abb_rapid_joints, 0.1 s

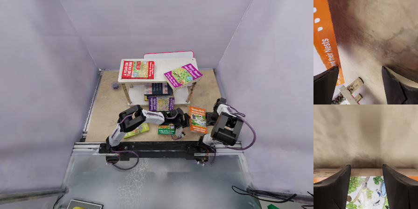R joints -26 81 40 -44 8 67, 190 -388 23, 0 -15 -99, -100 7 -1, 51. L joints -68 124 75 5 12 102, 205 -215 37, 5 -73 -68, -6 68 -73, 71. Camera -176 -3 952, 49 1 -87, 0 -100 -1
T_ROB_R: MoveAbsJ [-25.7,80.9,39.7,-44.0,7.6,67.5], vmax, fine, tool0;
T_ROB_R: g_MoveTo 51.0;
T_ROB_L: MoveAbsJ [-68.4,123.6,75.4,4.8,12.2,102.1], vmax, fine, tool0;
T_ROB_L: g_MoveTo 71.1;

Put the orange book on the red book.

T_ROB_R: MoveAbsJ [-25.2,82.1,39.7,-47.3,2.4,65.2], vmax, fine, tool0;
T_ROB_R: g_MoveTo 50.3;
T_ROB_L: MoveAbsJ [-68.7,122.7,74.0,12.5,16.2,101.9], vmax, fine, tool0;
T_ROB_L: g_MoveTo 75.1;
